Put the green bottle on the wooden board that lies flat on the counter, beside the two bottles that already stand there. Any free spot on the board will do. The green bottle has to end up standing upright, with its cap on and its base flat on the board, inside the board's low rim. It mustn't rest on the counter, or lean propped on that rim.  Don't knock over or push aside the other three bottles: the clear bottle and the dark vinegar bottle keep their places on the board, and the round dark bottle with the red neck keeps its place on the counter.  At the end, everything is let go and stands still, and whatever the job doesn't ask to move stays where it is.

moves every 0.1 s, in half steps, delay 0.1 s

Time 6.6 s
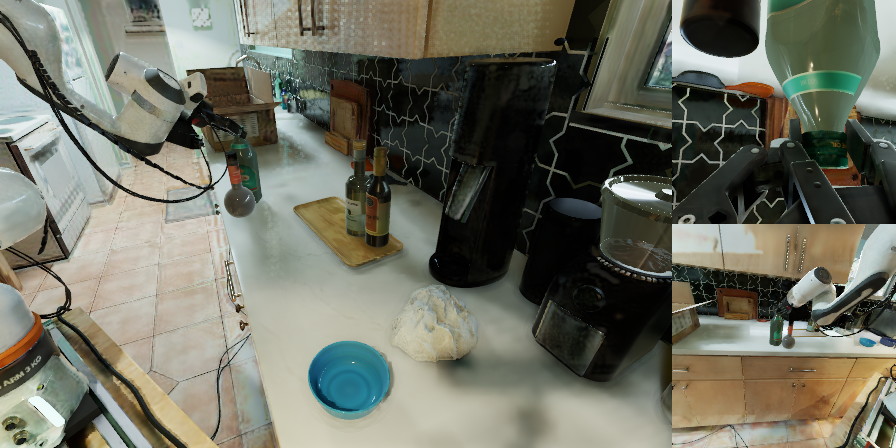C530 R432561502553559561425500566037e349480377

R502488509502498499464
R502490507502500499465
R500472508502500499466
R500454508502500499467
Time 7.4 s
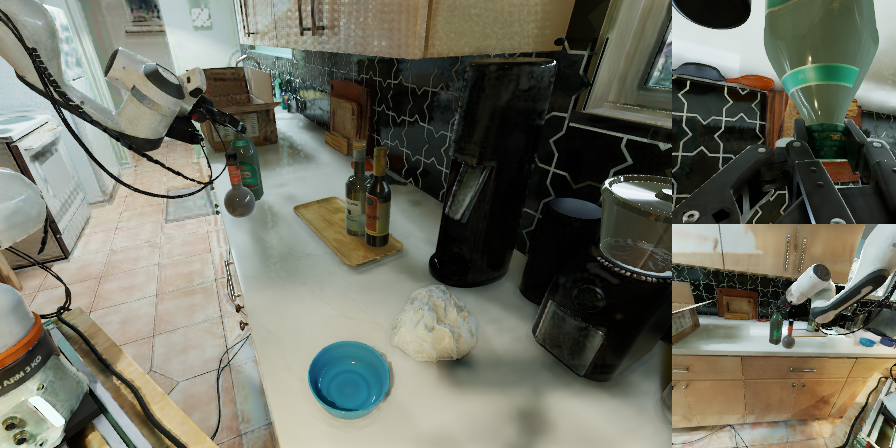C530 R432557504555557561426500567031e350479376

R499440510
R501456502
R502462501
R500464500
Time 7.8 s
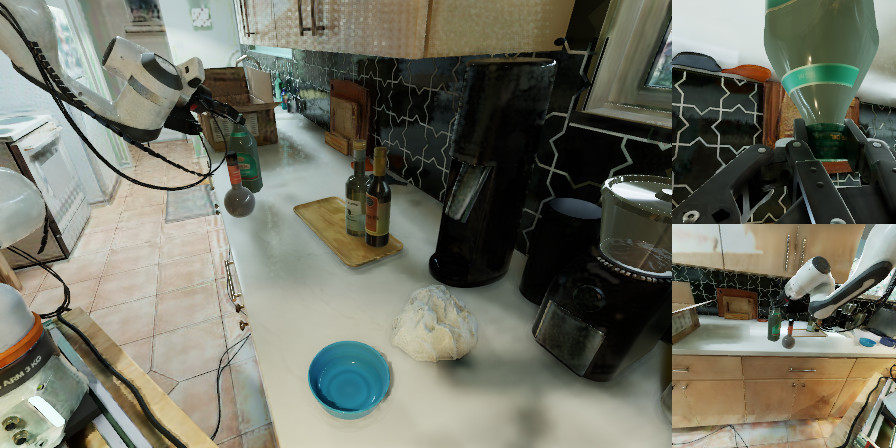C530 R432552505555557561425499567031e351477374

R499466502
R499474504
R499486504
R499496502
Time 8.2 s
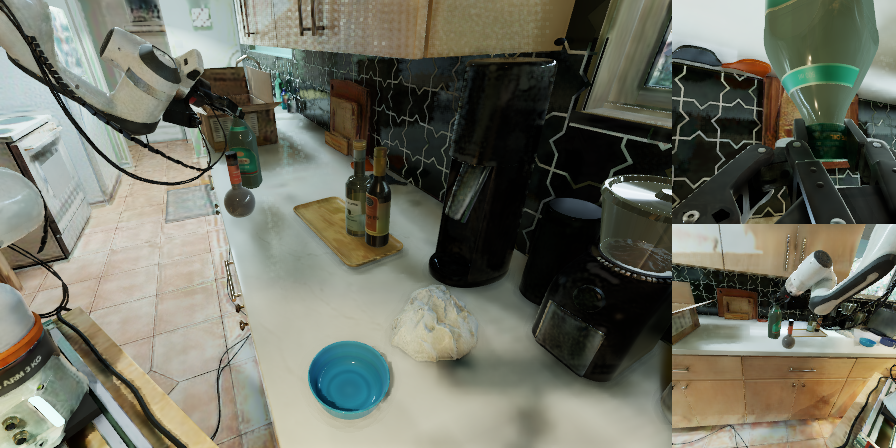C530 R432548505554557562425499566031e353475372

hold
R498504499
R498504499
R498504499
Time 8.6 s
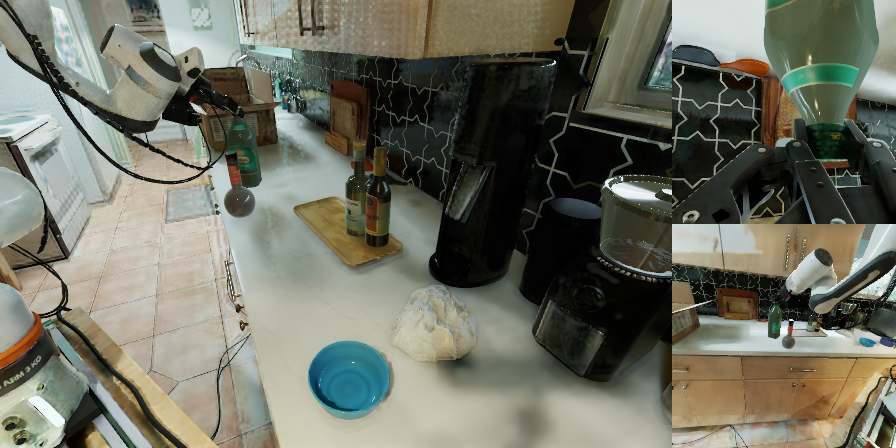C530 R432548505553558562425499566031e354475371

hold
R502504501
R502504499
R502504499
R502504499
R502504499
hold
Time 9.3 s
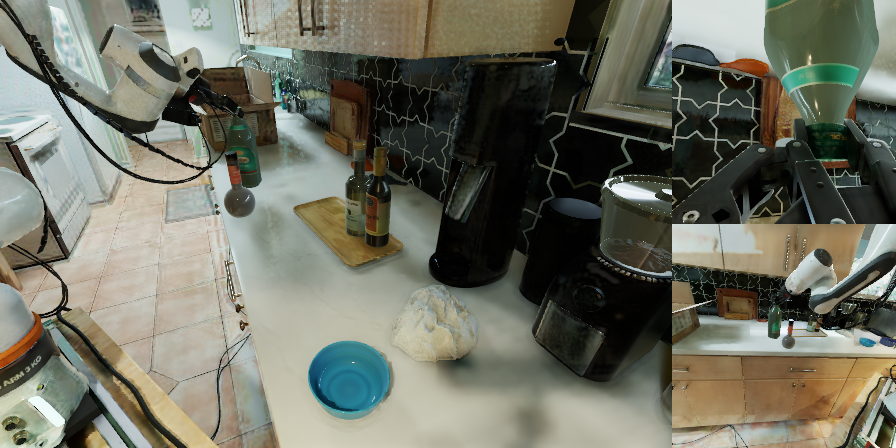C530 R432548506554557562424500566031e354475371

hold
hold
hold
hold
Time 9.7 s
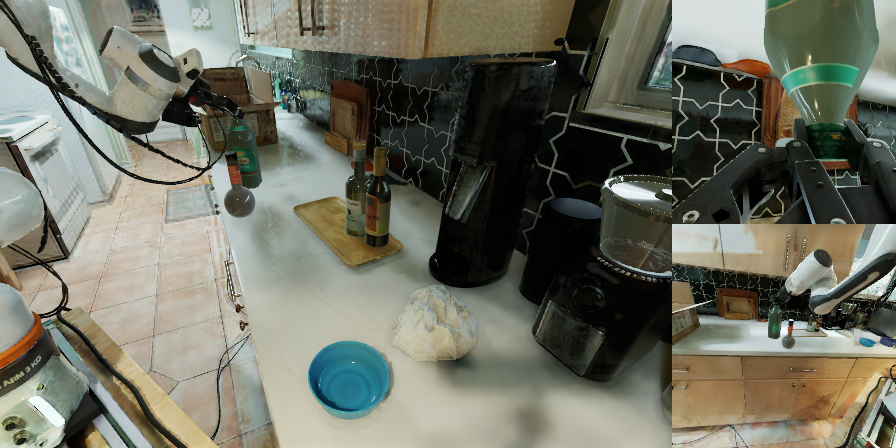C530 R432548505554557562425500566031e353475372

hold
R517496505500502500490
R535496508499504502490
R562496509500508500490
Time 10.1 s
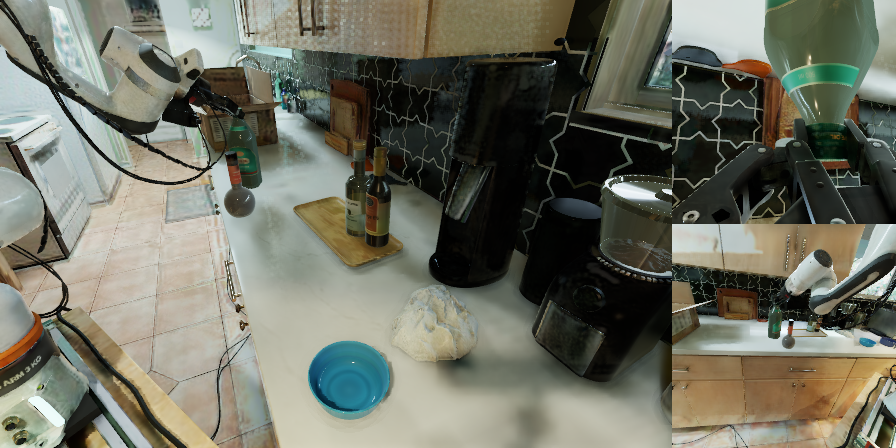C530 R433548505554557561425500567031e354475372

R580496512500512500490
R590492506502514501490
R593490501502514501490
R590490490500514500490
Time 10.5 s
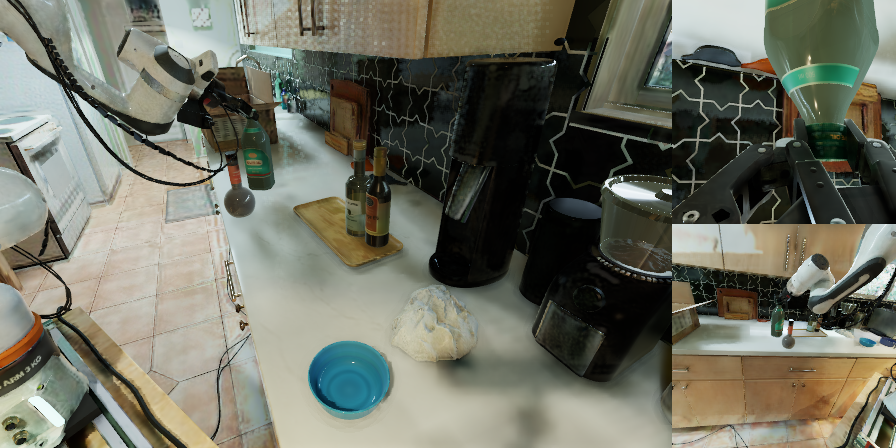C530 R444550504558558558430500571031e357476376

R585490484500514500490
R580490474500514500490
R575490469500514500490
R573490462500514500490
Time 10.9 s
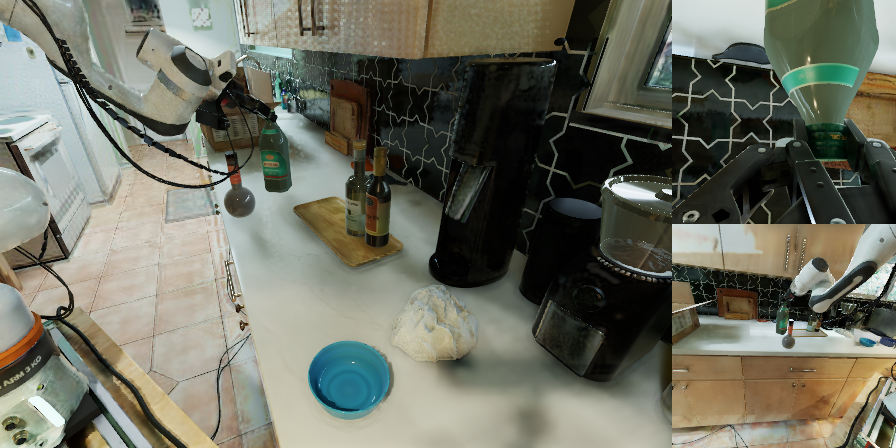C530 R458550499562557553436499577031e361477378

R572492456498514499490
R572494449498514499490
R574496442498516499490
R573498439498516499490
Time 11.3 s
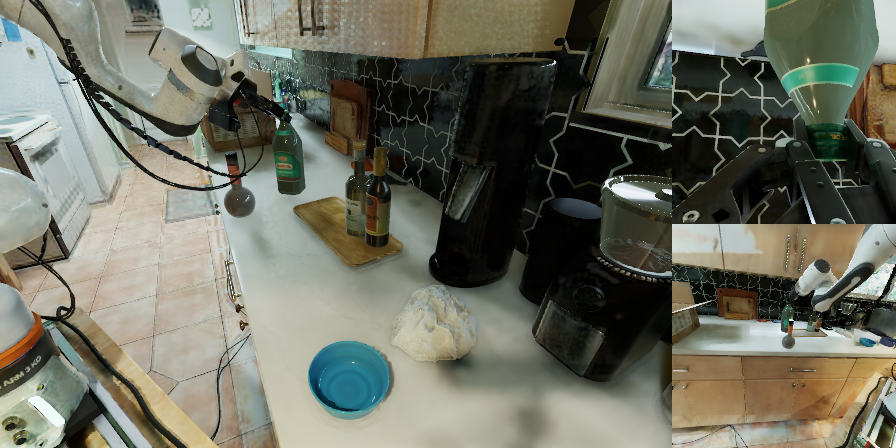C530 R470549492566557548442499581031e364477379

R571498437498514499490
R571500437498514499490
R571500437498514499490
R573498439498512499490
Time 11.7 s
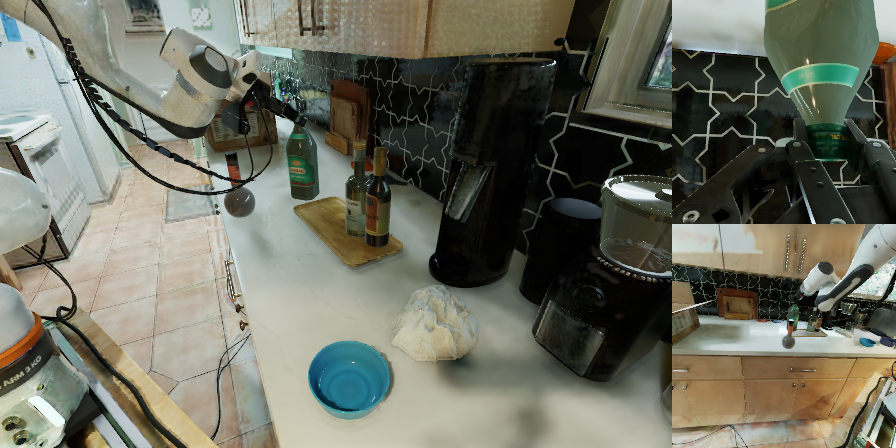C530 R479550484570557543448499586031e365477379

R570498441498508499490
R551496458
R543500466
R534502474
